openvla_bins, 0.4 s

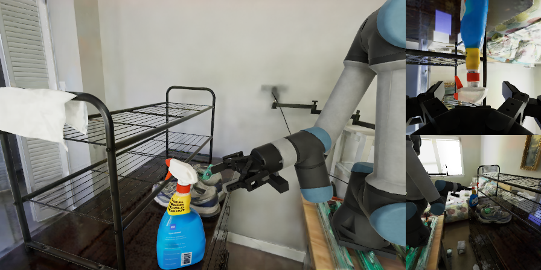R 39 105 480, -93 32 -17, 26 26 -93, 85. Camera 447, 5 -96 -26

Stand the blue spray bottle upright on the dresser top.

done
